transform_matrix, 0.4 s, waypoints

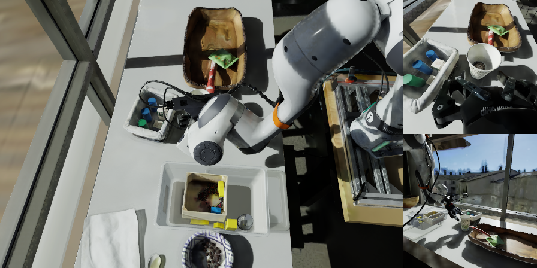R 607 -19 84, 13 -73 -67, -98 -18 1, 88. Camera 560 485 904, 3 -46 -89, -100 -7 0
matrix: 0.130 -0.983 0.128 0.607 -0.653 -0.182 -0.735 -0.019 0.746 0.012 -0.666 0.084; gripper: 0.088

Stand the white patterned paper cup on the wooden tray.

matrix: 0.117 -0.985 0.128 0.606 -0.629 -0.173 -0.758 -0.047 0.768 0.009 -0.640 0.065
